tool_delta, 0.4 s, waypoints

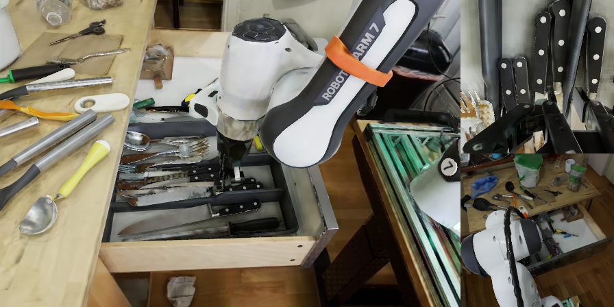R 24 528 390, -8 100 3, 19 4 -98, 26. Camera 630, 5 75 66, 100 -6 0

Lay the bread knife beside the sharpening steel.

R503472515495496500499
